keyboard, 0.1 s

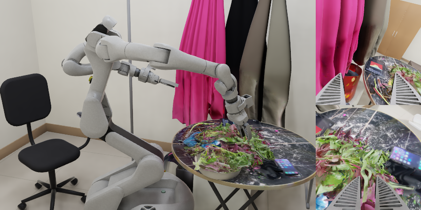R 440 727 1539, 40 89 23, 50 0 -87, 36. L 109 623 2063, 94 34 0, 11 -32 -94, 118. Base. Camera 852, 0 34 94, 100 0 0

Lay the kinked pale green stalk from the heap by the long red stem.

R> a1 f3
